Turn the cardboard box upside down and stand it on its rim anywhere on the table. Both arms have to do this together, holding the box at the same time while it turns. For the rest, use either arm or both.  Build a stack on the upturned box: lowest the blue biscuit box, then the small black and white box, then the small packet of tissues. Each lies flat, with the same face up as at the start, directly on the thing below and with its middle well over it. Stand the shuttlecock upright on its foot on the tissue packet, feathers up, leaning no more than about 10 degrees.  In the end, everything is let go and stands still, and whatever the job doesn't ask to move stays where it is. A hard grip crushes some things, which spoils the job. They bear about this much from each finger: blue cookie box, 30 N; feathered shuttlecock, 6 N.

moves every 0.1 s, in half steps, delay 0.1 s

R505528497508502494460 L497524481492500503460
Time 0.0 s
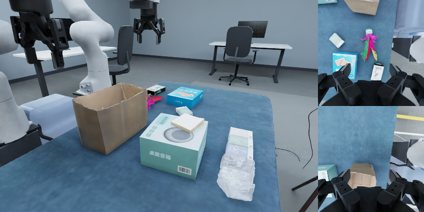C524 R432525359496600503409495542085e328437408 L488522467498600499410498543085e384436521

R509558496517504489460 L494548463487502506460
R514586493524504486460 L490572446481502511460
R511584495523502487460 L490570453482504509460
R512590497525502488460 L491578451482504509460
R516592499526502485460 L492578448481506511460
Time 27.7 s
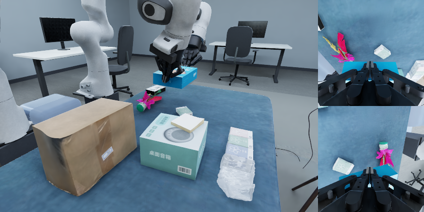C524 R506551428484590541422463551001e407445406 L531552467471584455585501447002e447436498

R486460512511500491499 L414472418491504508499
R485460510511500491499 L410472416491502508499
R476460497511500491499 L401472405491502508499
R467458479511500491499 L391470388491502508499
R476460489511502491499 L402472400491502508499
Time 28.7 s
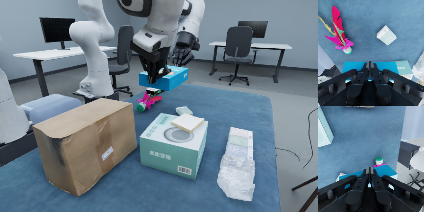C524 R493548412483590541422463551001e397438398 L519548450470585456584501446002e437432499

R489462509512502492499 L416474421489502509499
R485462510512500492499 L412472422489502509499
R476462497512500492499 L403470409490502507499
R464460478512500492499 L391468390490502507499
R472462490512500492499 L401470403491502508499
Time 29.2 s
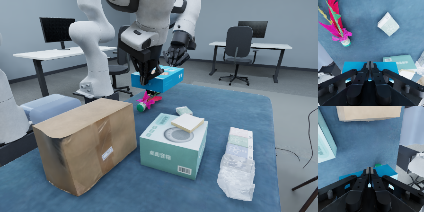C524 R486546401484590540422463551001e391435394 L512546440471585456584501446002e433431499

R486462512513500494499 L414472425489502509499
R482462512513500494499 L411472425489500509499
R474460501513498494499 L403472413491500508499
R462460482513498494499 L391470395491502508499
R469460494513500494499 L401470405491502508499
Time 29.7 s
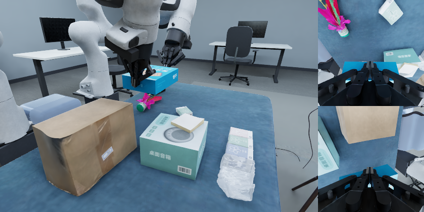C524 R480544391484590540422464551001e385433391 L505544430471585455584501446002e429430499

R467458491514500496499 L398468405491502508499
R464458490514500496499 L395468404491502508499
R459458482514498496499 L389466396491502508499
R470462498514498493499 L402470411493502507499
R469462497514500493499 L401470410493502507499
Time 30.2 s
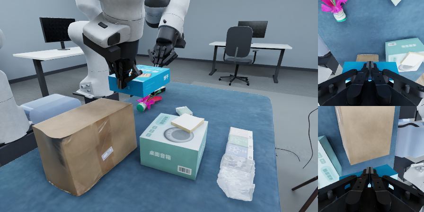C524 R471542379484590540422463551001e379431387 L497542418471585455584500446002e425430499

R467462493514500493499 L397470408493502507499
R458460485516498494499 L391468398491500508499
R471464500516498494499 L402472414492502510499
R470466498516500494499 L401472413494502509499
R468470495514500493499 L398474409494502509499
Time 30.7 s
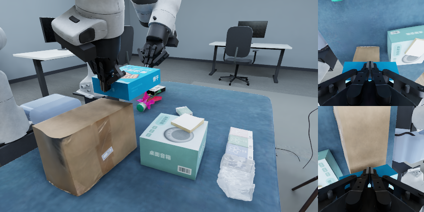C524 R463540368484590540423463552001e373430383 L488540406471585455584500446002e423429498

R459470486513498494499 L393474398493502507499
R472472502514498493499 L406474414493502507499
R470476498516498494499e468498495 L406478409493502507499
R468480495516498494499 L405480405494502509499
R464484490516498494499 L403484399494500509499
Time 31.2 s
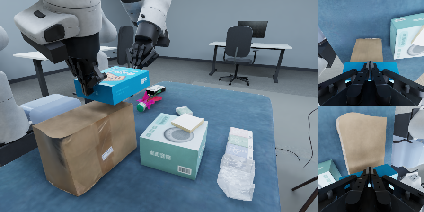C524 R455538357484590540422464552001e368430381 L479539396472585455584500446002e422429496

R473484503516498494499 L413486409494502509499
R478486510516498494499 L421490414494502509499
R483486518516498494499 L429492420494502509499
R486488522516498494499 L435492421494502509499
R488488525516498494499 L437492424494502509499
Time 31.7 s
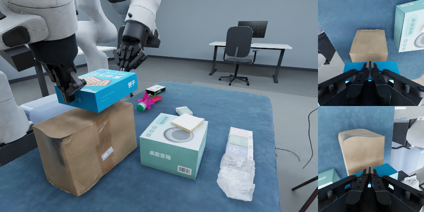C524 R448539347484590540422464552001e367430380 L471539387472585455584499446002e421430495

R491488530516498494499 L439492427494500509499
R493486533516498494499 L443492432494500509499
R497486538516498494499 L445490436494500509499
R498486540516498494499 L449490438494502509499
R500486539517498496499 L449488438494502509499
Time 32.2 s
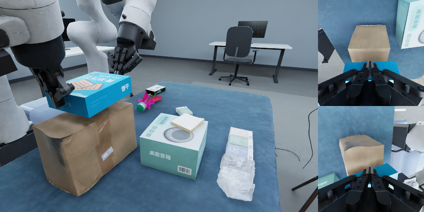C524 R444540342485590540422464552001e366430380 L468540383472585455584499446002e422430492

R500486539517498496499 L449488438494502509499
R503486544517498496499 L449488442494500509499
R505486547517498496499 L453486447494500509499
R510486551517498496499 L455486451494500509499
R511486553517498496499 L457484454494500509499
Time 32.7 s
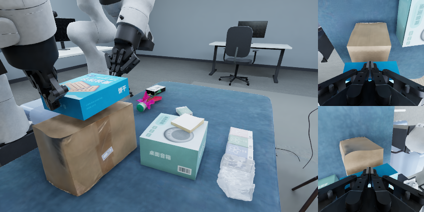C524 R443540340485590540422464552001e366430380 L466540381472585455584499446002e422430491

R511486553517498496499 L457484454494500509499
R511486553517498496499 L457484454494502509499
R511486553517498496499 L457484454494502509499
R511486553517498496499 L457484454494502509499
R508500552515498497499 L456500452494502509499
R508514552515498497499 L453514452494502509499
R507522550514498496499 L453524452493502507499
R511528548514498496499 L452528453493502507499
R515524548514500493499 L451522456493504507499
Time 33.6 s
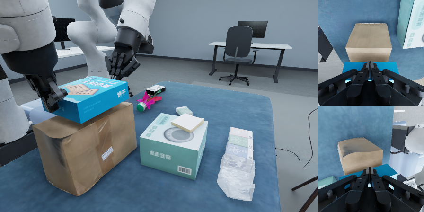C524 R442542341484590541422463551001e367430380 L466543380472585455585500447002e423431490

R518520548514500493499 L453514459493504507499
R522514550514502493499 L456506460492504506499
R524510551514502493499 L457500461492504506499
R524506551516502492499 L460498462492504506499
R524508551516502492499 L458496463492504506499
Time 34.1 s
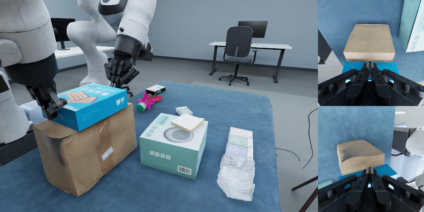C524 R440546340482590540422463550001e369430380 L465548379471585455585501447002e426432486

R519506535512502492499 L470492477493504504499
R512504521510504493499 L483490492494504502499
R506502508507504496499 L492488506496504501499
R501500494504504495499 L502488518497502499499
R497498485502504496499 L509488528
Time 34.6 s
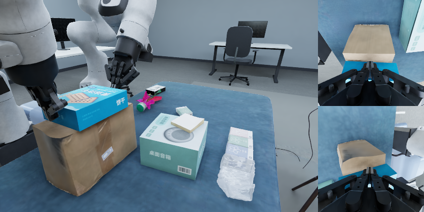C524 R441547340483590540422463550001e369430380 L466549379471585455585501447002e426432486

R492498477501504497499 L516488535501502497499
R486482471 L522482562
R482466469 L525474584
R480454470 L523466600
R486444490506500498540 L517474611500506500540
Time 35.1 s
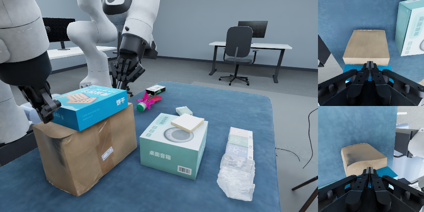C524 R440545335485591538422465553001e368430379 L471548384474585455585499448002e425431489

R492440510507500500540 L510486616500506500540
R499438524507500500540 L502500619501506502540
R498454526506502501540 L493502591499506503540
R497468524507502503540 L495506590499506503540
R493482519505500504540 L496510592499508503540
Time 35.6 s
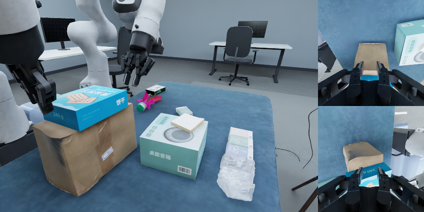C524 R441537335486591538422466553032e364430379 L476547400474586456585499448030e421429496

R491488516505500504540 L499514602499508503540
R492492513505500504534 L495508583499506503539
R492492513505500504525 L495508585498506501530
R492492510504500502515 L494508588498506501521
R496492505503500501506 L496510599498506501513
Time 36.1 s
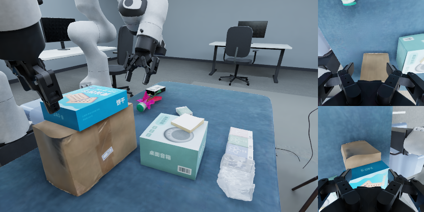C524 R440536337485591539422465552082e363430379 L479551414474587458585499447076e419429501

R497494502 L494506581497506502500
L493506584497506502500
L493508587497506502500
L495510597498506504500
L492506575498506504500
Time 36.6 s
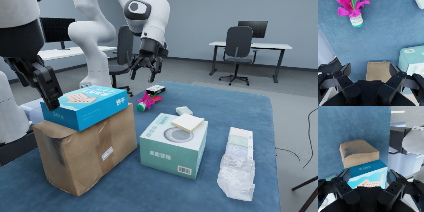C524 R440535337485590540422464552085e362430379 L481554427475588459584499446085e417429504

L493506577497506502500
L493508579497506502500
L495512593497506502500
L491506573497506502500
L491506576497506502500
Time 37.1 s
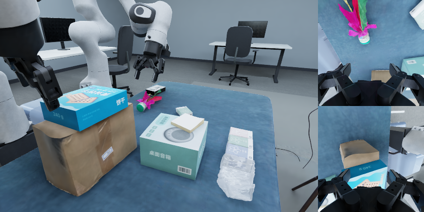C524 R440535337485590540422464552085e362430379 L485558443475589461584500445085e416429506

L492506578497506502500
L494510588497506502500
L491506569495504503500
L490508572494504502500
L492510575494506502500
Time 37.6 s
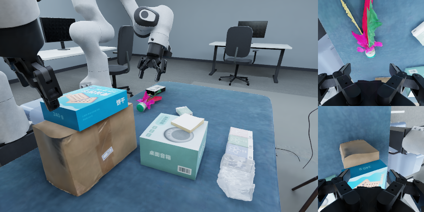C524 R440535337485590540422464552085e362430379 L487561457475589462583500445085e416429508

L496514587495506503500
L492508568495506503500
L493512569495504503500
L495516571497506502500
L496522584498506504500
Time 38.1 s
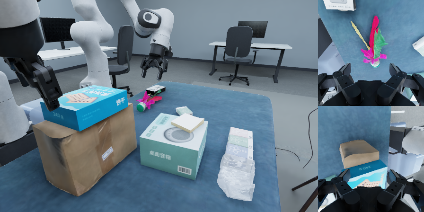C524 R440535337485590540422464552085e362430379 L490563470476590463583499444085e416429510

L493518565496506505500
L495520568496506505500
L500520572496506505500
L505522583496506505500
L503516565496504505500
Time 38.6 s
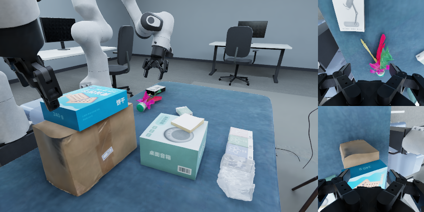C524 R440535337485590540422464552085e362430379 L491567484476590464582499443085e419429510

L504518567496506505500
L506520570496506505500
L507522575496506505500
L505518564496506505500
L502520557496506505500
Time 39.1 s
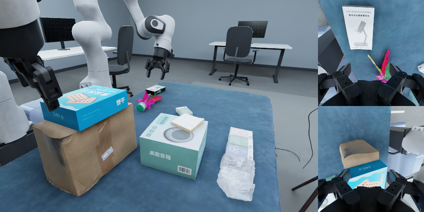C524 R440535337485590540422464552085e362430379 L494570497477591465582499443085e424429510

L500522546496506505500
L500522539496506505500
L497520536496504505500
L498518530496504505500
L498514526495504503500
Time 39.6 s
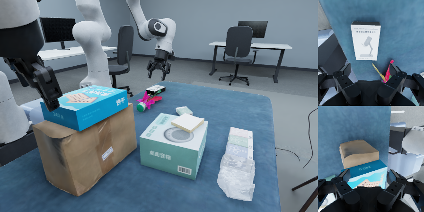C524 R440535337485590540422464552085e362430379 L495573505476591466582500442085e430430510

L498514523495504503500
L497512521495504503500
L497512521
L498510518
L496508512
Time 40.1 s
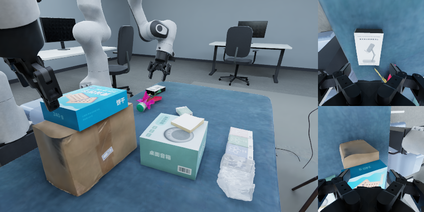C524 R440535337485590540422464552085e362430379 L496576509475591466581500441085e434431510

L496504508
L493502504
L494502502
L494500502
L493500500
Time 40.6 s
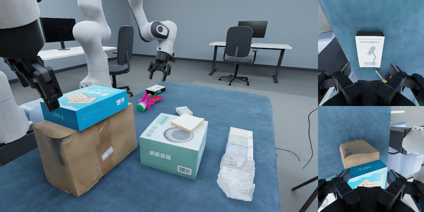C524 R440535337485590540422464552085e362430379 L496577510474591466580501441085e435431510

L496500498
hold
hold
hold
hold
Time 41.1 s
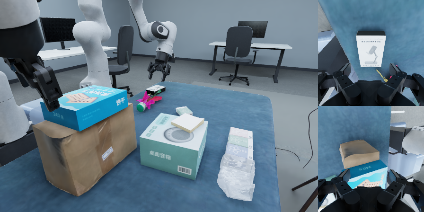C524 R440535337485590540422464552085e362430379 L495577510474590464580500440085e436432510

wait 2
L501526497
L503554493
L503572493
L503584498
L506578501506502498500
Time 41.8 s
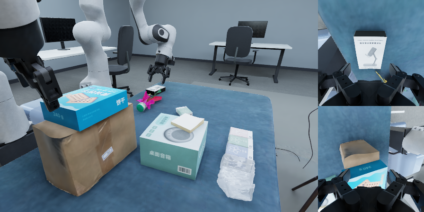C524 R440535337485590540422464552085e362430379 L495582509474588461581498441085e441433508

L508570502508504497500
L509552503508504497500
L509538503506502498500
L509524503505502497500
L509516503505500497500
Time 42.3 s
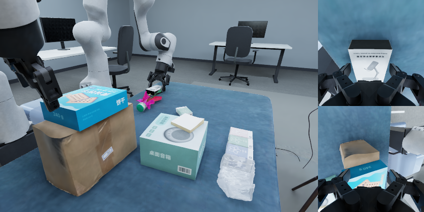C524 R440535337485590540422464552085e362430379 L495591509473589462581500441085e451437506

L507510503505500497460
L506508501505500497460
L506506501505502497460
L506506501505502497460
L503506501505500497460
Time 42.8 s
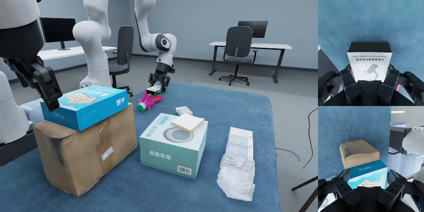C524 R440535337485590540422464552085e362430379 L495592509473589463580500441065e453438505

L503506501505500497460
L503506501505500497460
L503506501
L503506501
L503506501
L503506501
L503460501
L503412501
L503366501
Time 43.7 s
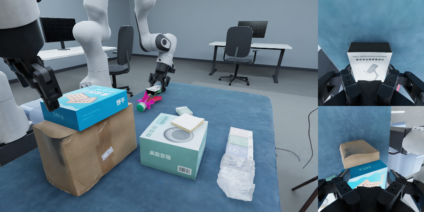C524 R440535337485590540422464552085e362430379 L496592509473589464580500440065e451437506

L498330494
L492360491
L481358486
L472358483
L462356461
